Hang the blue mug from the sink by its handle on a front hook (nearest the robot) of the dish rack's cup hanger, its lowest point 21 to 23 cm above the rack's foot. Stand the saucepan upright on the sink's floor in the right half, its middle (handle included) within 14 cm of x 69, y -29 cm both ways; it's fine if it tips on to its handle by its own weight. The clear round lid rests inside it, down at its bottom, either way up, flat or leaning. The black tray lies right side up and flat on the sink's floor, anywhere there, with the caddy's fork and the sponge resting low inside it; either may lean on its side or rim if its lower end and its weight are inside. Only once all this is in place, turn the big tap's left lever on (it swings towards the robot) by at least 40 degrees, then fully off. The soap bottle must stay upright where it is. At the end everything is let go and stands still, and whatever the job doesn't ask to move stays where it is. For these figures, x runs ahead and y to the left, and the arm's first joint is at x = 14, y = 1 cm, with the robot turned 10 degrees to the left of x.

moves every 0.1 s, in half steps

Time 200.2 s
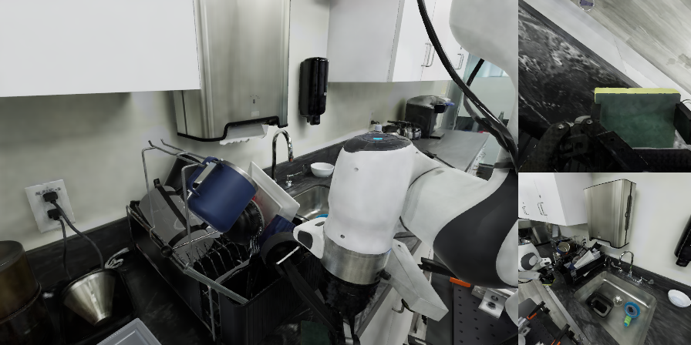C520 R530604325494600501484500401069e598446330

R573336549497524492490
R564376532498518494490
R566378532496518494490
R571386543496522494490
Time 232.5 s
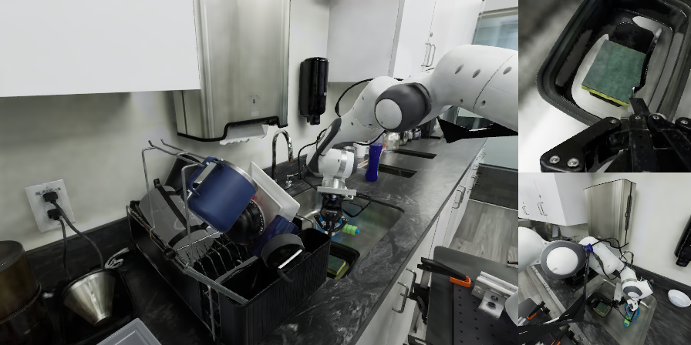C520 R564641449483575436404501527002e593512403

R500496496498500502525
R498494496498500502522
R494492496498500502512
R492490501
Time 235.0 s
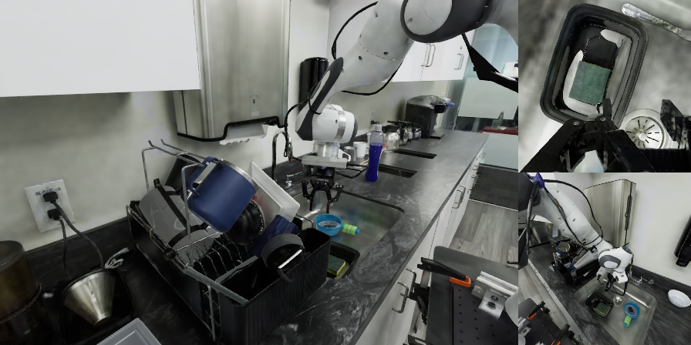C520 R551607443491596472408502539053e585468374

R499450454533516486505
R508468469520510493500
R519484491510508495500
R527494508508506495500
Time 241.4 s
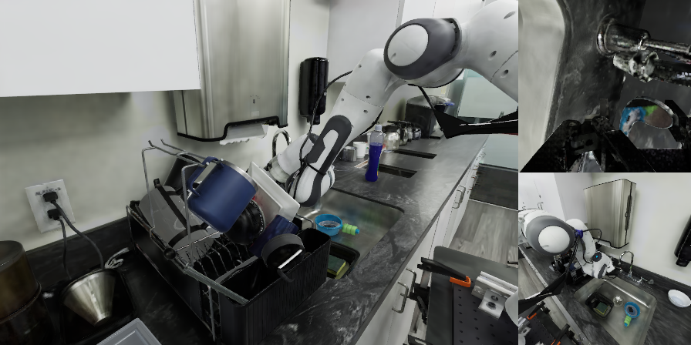C520 R488602466439568541439427529056e587490393

R581502479514492467500
R571504481510494473500
R567504486508496475500
R563504488507496478500
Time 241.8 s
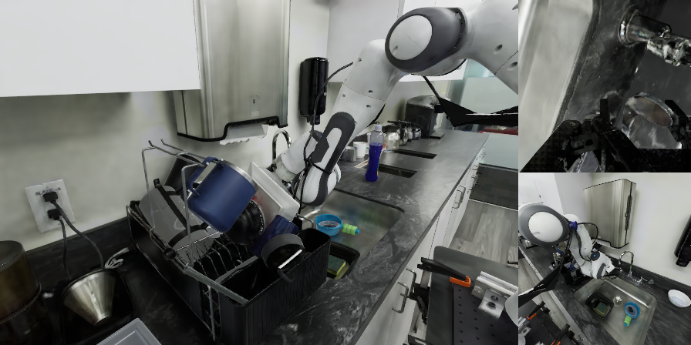C520 R494601466444571543429432520056e585485389

R561504490507496478500
R555506490503498482500
R553506491503500482500
R552506493503500482500
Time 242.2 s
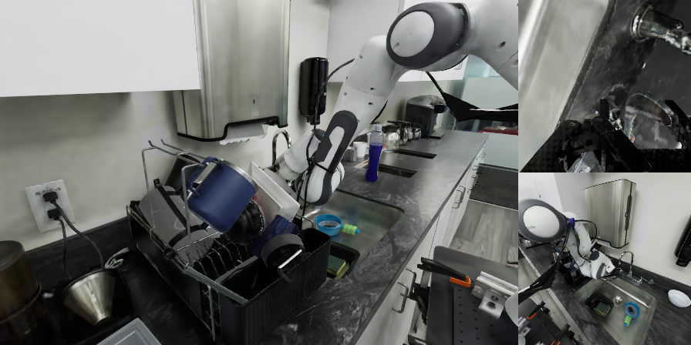C520 R498601466446572544426435515056e584484388

R554506495503498480500
R554506495503498480500
R550506493501500482500
R544506493499502486500
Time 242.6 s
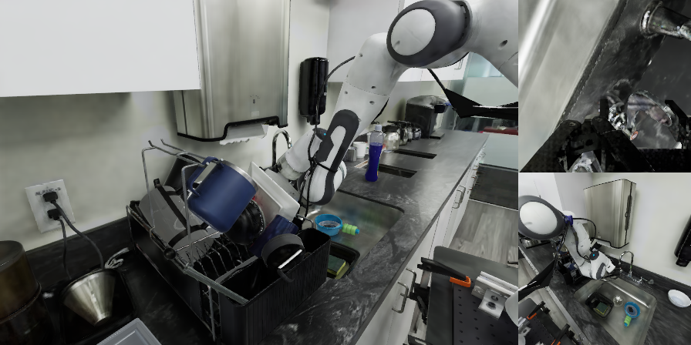C520 R500601466448572545423437512056e584482386

R540506491497502488500
R536506492497504488500
R536506492497504488500
R536506492497504488500
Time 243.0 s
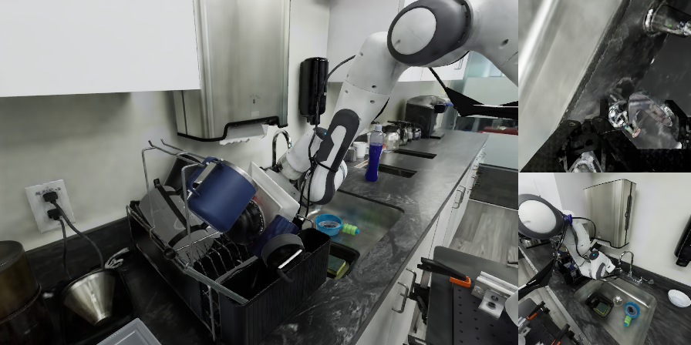C520 R501601466449573545422438512056e584482386

R531506490497502490500
R521506491497502492500
R511506489
R501506488
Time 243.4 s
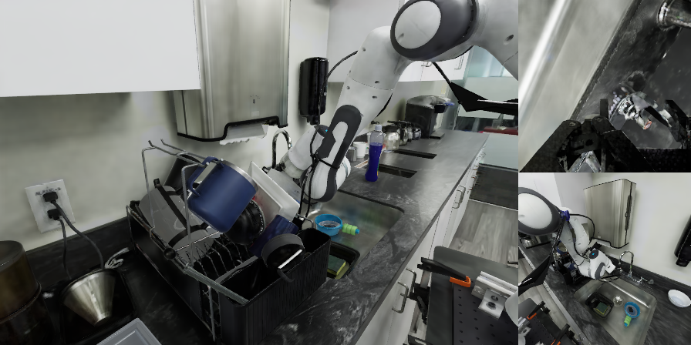C520 R505601466453576546420442514056e584479385

R497506488
R495504490
R496502496
R496498502
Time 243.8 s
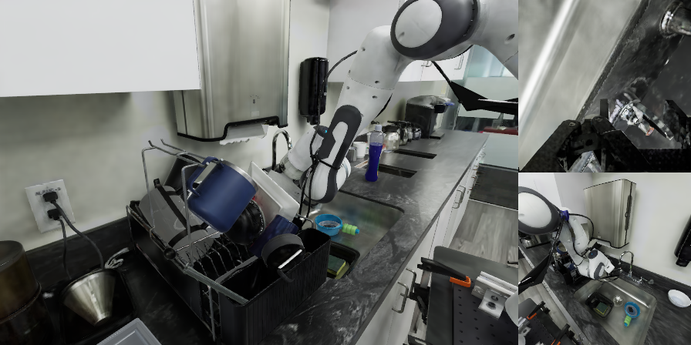C520 R505603464453576545419443514056e584479384

R496496506
R497496508
R497496508
R497496508
R497496508
R497496508
R497496508
R497480514
R499466522
R500452530
R498442530
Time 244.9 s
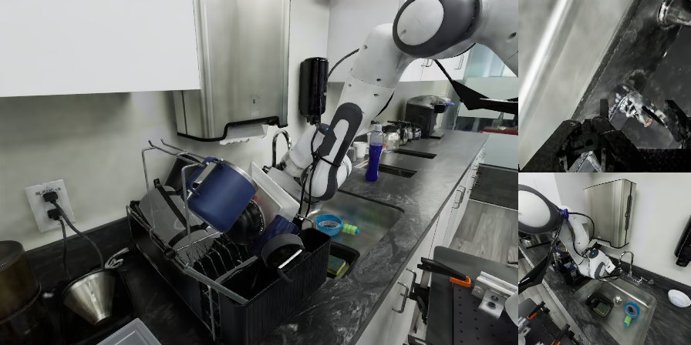C520 R506600467453576546420442515056e585478384

R493454520
R491468511
R488482503
R488490499
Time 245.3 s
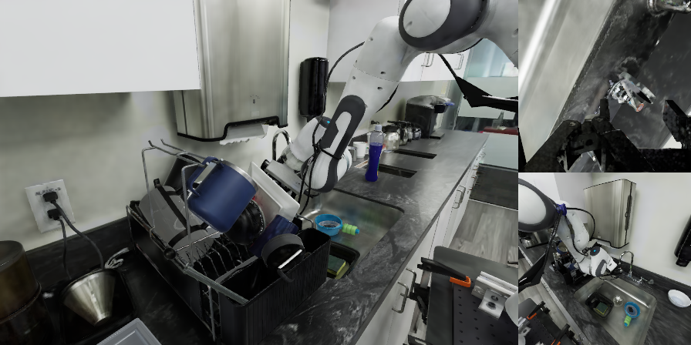C520 R507596469453575546420441515056e588476385

R490492499
R490492499
R492492503
R494492502
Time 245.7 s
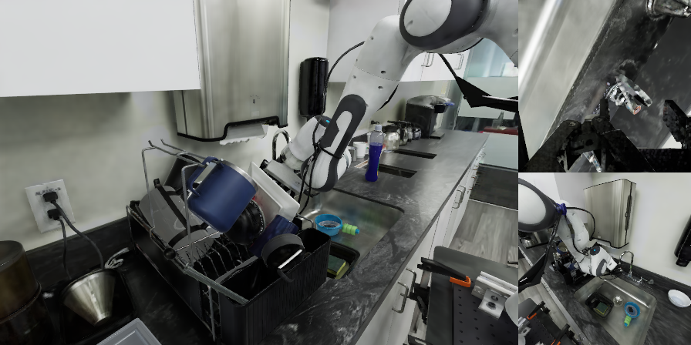C520 R506595468453576545420442513056e588476385

R496494502
hold
hold
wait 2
R490502497498502504500
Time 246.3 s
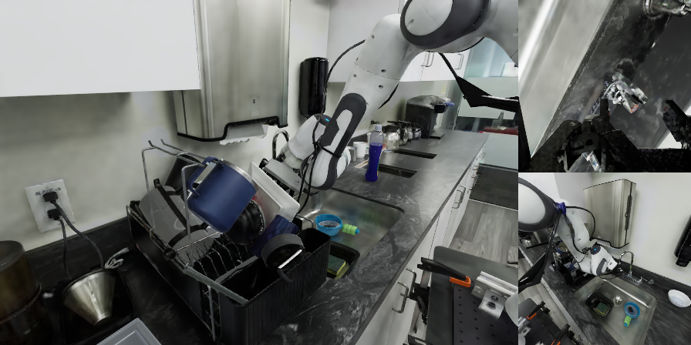C520 R505595469453576545420442513056e588475385

R478502493
R469502492498502506500
R463502492496504506500
R460506495495506508500
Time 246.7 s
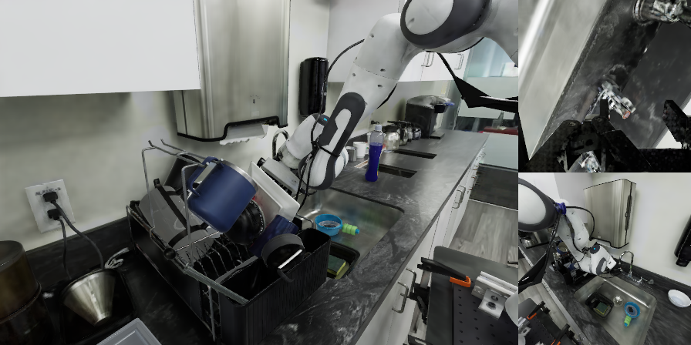C520 R502594467451575544421440515056e588475385

R456508495495508512500
R454510499491510517500
R450512501489512521500
R448512505488514525500
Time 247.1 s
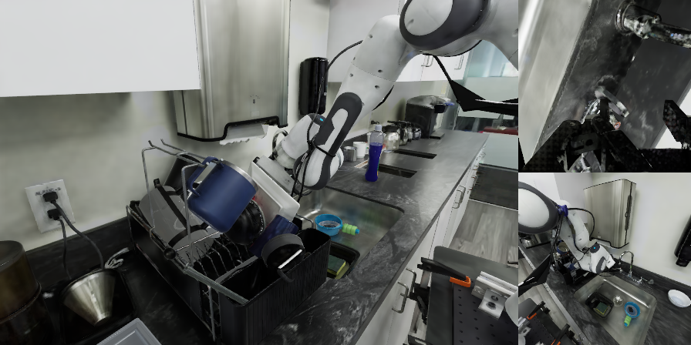C520 R497593466448575542425437521056e588477386

R448512509486516527500
R451512511486514527500
R451512513486514527500
R455514515488512525500
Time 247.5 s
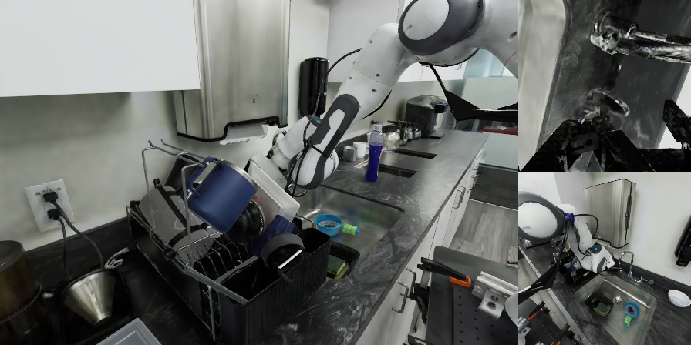C520 R492593466444573540432432529056e590480389

R457514517489512523500
R461514517491510519500
R465514516495508516500
R469514516497506512500
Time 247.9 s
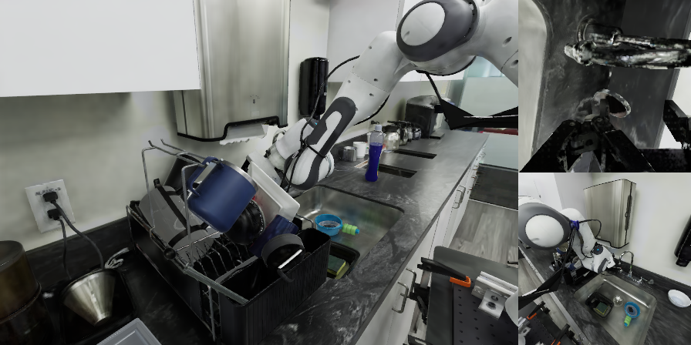C520 R488593467440570538439429536056e591484393

R473514516499504508500
R475514516501504508500
R477516516500504506500
R479516515
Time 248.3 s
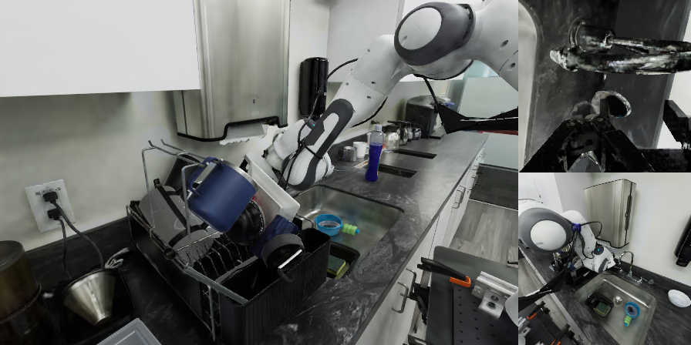C520 R486593468439569538441428536056e591485393

R479516515
R479516515
R479516517
R483516515
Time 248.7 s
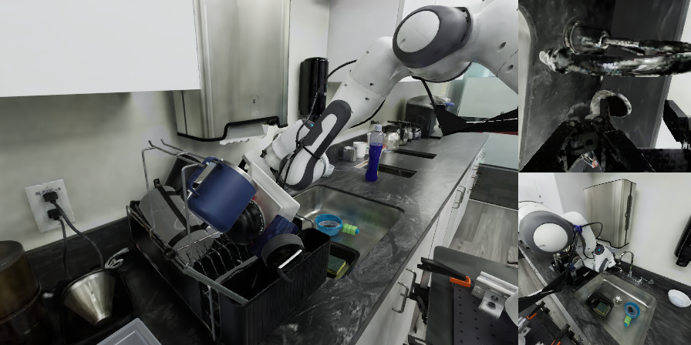C520 R484593469439569538441428536056e591487394

R485516513
R489516511
R489516509
R491516509
R491516509
R491516509
R491516509
R491516509
R491516509
R491516509
R491516509
R491516509
R502510500
R514504493
R533492480
